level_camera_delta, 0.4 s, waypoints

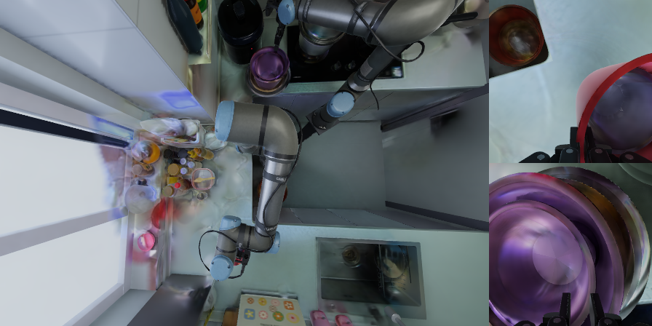R 115 787 725, -15 94 -32, 30 35 89, 20. L -120 801 -340, 2 99 -11, -27 -10 -96, 7. Camera 1000, -9 99 8, 100 9 0

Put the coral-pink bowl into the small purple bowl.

R573447540501519500541 L498472624514547483493
